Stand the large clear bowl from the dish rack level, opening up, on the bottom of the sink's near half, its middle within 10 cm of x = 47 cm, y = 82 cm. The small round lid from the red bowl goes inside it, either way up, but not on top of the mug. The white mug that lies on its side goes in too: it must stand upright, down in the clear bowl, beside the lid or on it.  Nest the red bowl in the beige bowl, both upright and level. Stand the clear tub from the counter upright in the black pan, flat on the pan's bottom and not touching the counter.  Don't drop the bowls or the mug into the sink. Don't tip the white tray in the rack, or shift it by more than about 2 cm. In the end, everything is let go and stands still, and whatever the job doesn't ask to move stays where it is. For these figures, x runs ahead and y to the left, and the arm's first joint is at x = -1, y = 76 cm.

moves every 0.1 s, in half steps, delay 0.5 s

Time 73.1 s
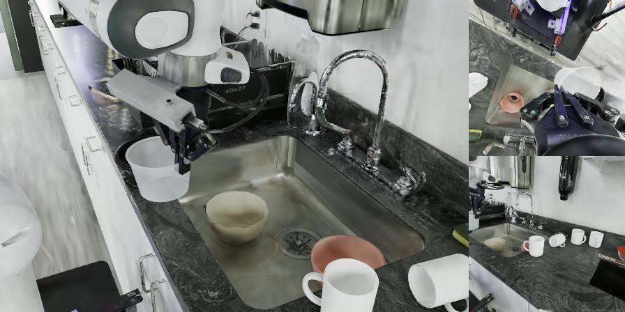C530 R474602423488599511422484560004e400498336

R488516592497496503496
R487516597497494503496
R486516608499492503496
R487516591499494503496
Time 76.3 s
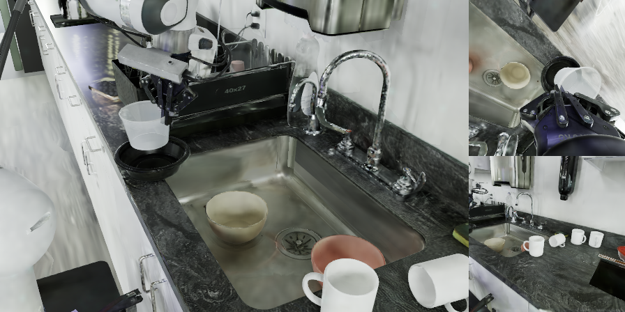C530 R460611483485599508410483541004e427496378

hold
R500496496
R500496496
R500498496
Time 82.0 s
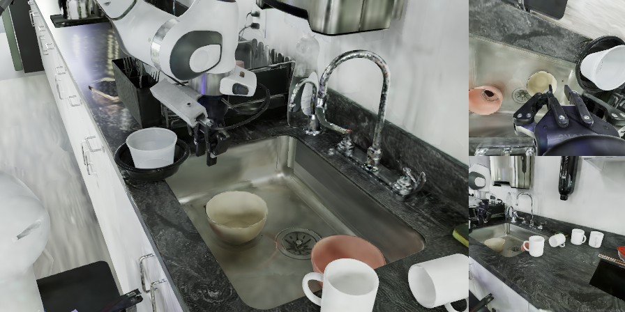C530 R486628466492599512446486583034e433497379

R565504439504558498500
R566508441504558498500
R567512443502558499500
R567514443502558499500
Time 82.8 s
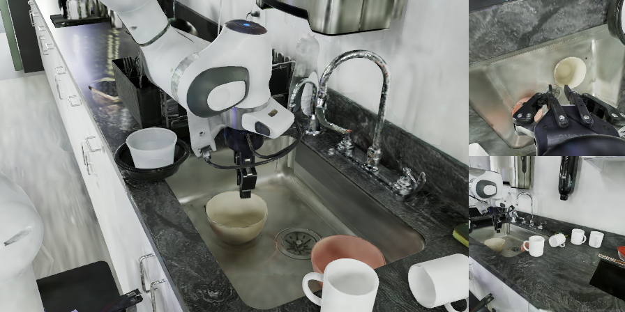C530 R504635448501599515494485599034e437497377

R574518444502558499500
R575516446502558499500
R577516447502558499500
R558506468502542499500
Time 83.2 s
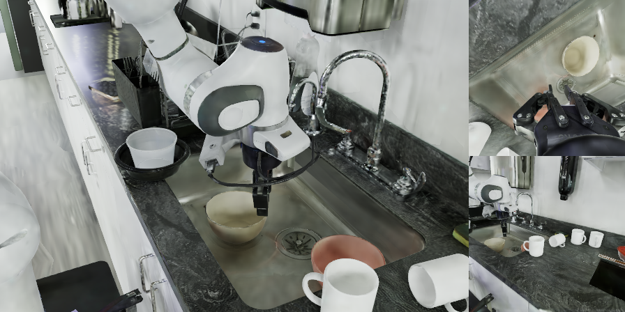C530 R515640438506599514524485596034e442499378

R558504473502538499500
R553502477504536498500
R553502477504536498500
R543498484502528499500
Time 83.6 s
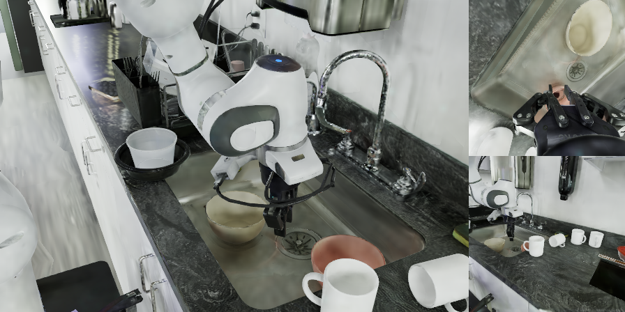C530 R524645428510599512549485586034e446501380

R539496485502524499500
R537494491502522499500
R535492491502522499500
R534492492502520499500
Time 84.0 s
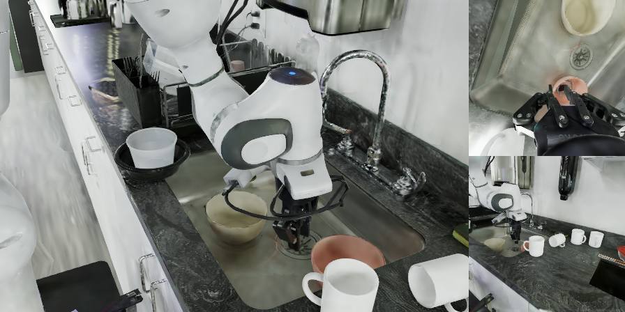C530 R530647424512599510560485578034e449502381

R532492493504518498500
R530490494504516498500
R530490494504516498500
R530490494502516499500
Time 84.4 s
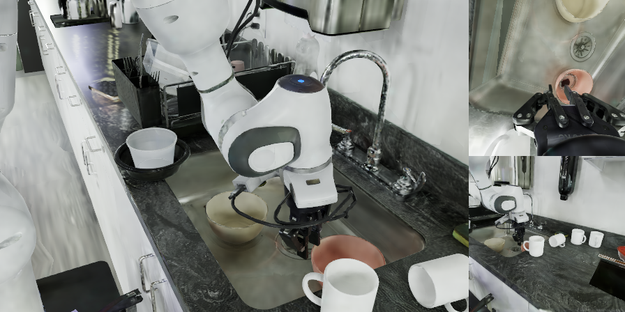C530 R533649420513599509568485572034e452504382

R527488497502514499500
R522486501502510499500
R517484504502508499500
R515484504502506499500
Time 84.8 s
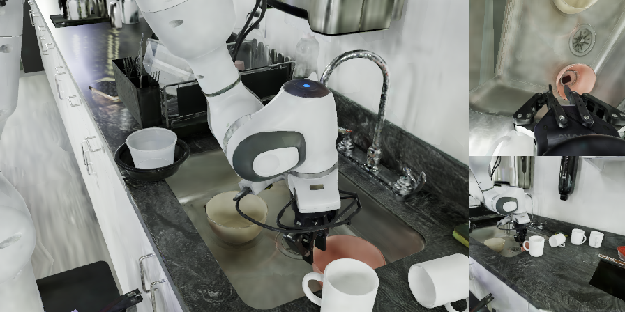C530 R536650419514599508572484568034e453505383

R513482505
R513482505
R511484506
R504488505
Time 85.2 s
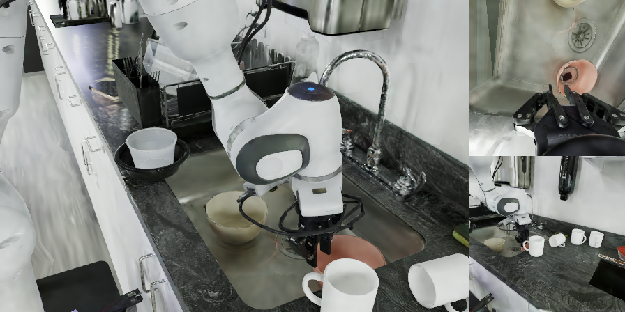C530 R537651417514599508574484565034e454505384

R498492505
R493496503
R492498501
R493498499
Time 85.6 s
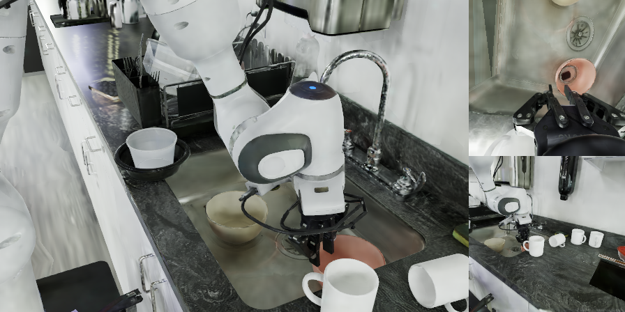C530 R539649418515598508575483563034e454505384

R497496497
R497496499
R497496499
hold
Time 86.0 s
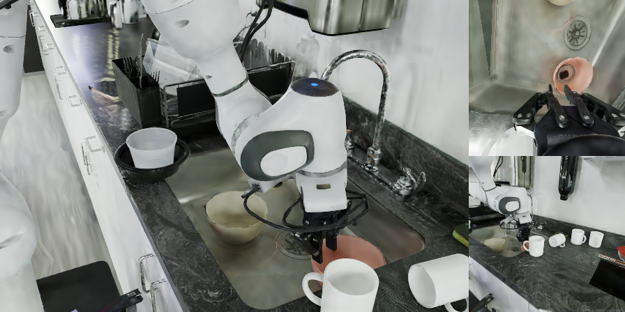C530 R539649418515599508576483563034e454505384

hold
hold
hold
hold
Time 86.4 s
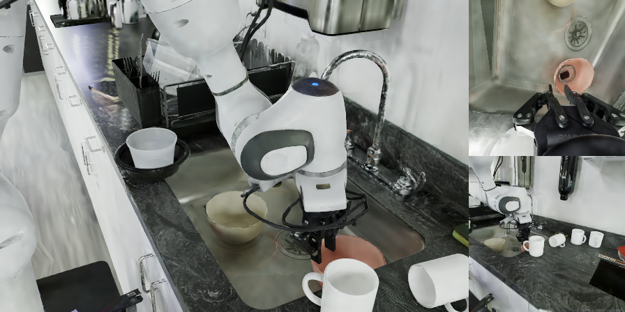C530 R539649418514599508576484563034e454505384

R502520499
R504540500
R508556503
R513566505
R522566506
R527560506499498494500
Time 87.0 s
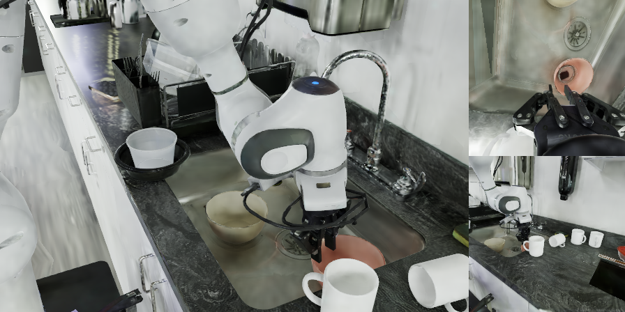C530 R539648418514599508576484563034e454505384

R529552507499498494500
R527538506499496494500
R527532506500496496500
R525530507
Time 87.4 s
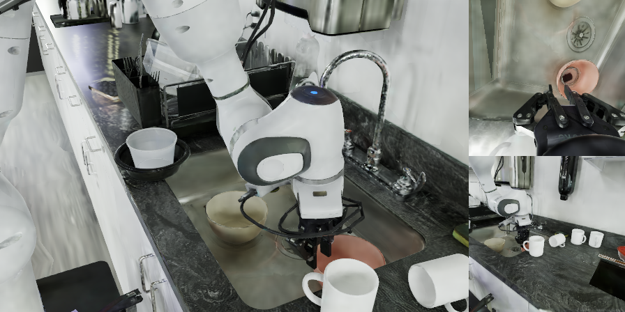C530 R537654418512599508577485562034e456507386

R525530507
R525532507
R525534507
R522530506
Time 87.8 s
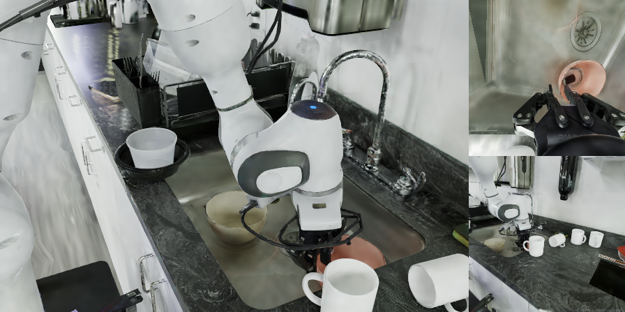C530 R538659418513599507577486563034e460510388

R521524504
R519520505502498495500
R519516505502498495500
R519514505502498495500
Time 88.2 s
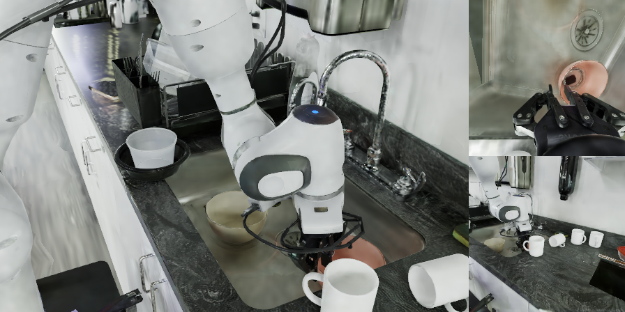C530 R539661419512599507576486563034e461512389

R519514505
R516514502
R512512502
R505508502
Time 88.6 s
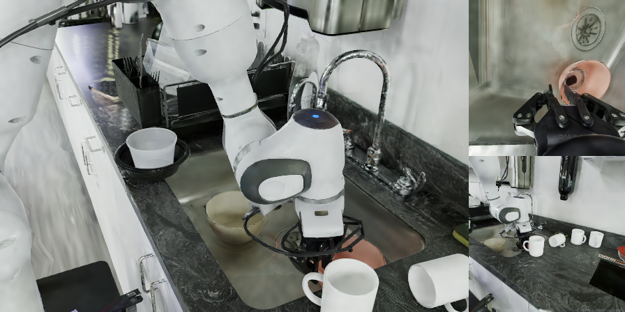C530 R539663419513599508577486563034e462513389

hold
hold
R498494501
R497494499
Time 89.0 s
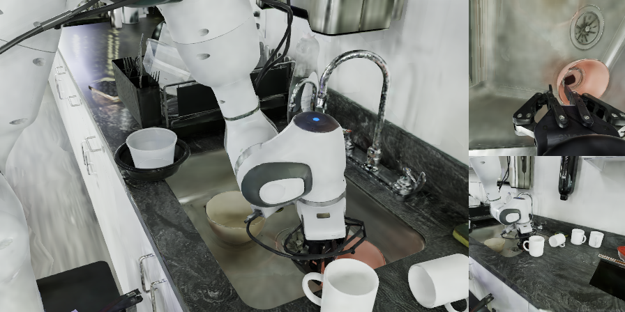C530 R541664419514599508576484563034e464514389

R497496499
R497496499
R497496499
R497496499
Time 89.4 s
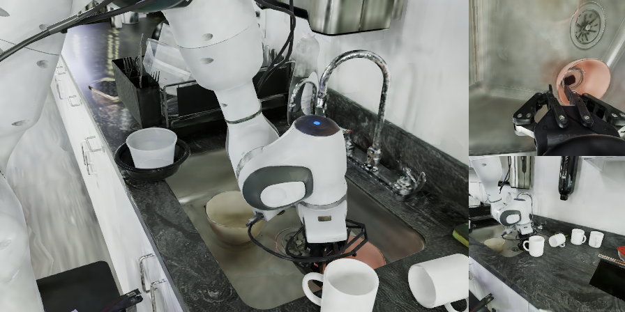C530 R542665420515599508576483563034e465515390

R497496499
R497496499
R497496499500500500466
R497496499500500500466
R497496497500500500469
R497498497500500500479
R495498498498500501489
R495500498
R497500497
R497500497
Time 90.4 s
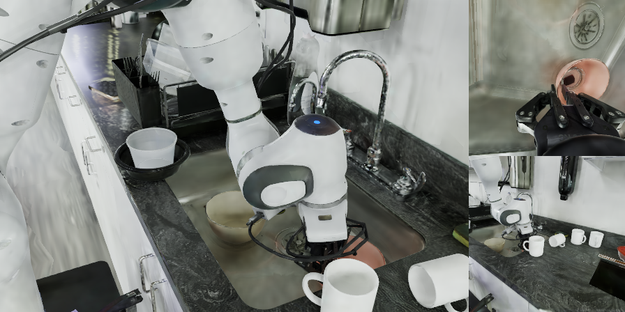C530 R542664420515598509576483563012e465515390

hold
hold
hold
hold
R496474502501492502498
